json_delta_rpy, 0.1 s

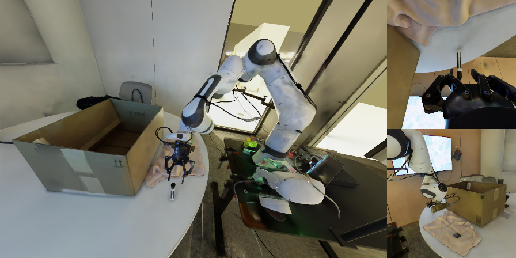R 508 257 102, 0 76 -65, -100 -1 -1, 57. Camera 454 536 553, 4 -85 -53, -98 -13 14

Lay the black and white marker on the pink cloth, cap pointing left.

{"arm": {"position": {"x": 0.0, "y": 2.8, "z": -2.7}, "grip": 0.67}}
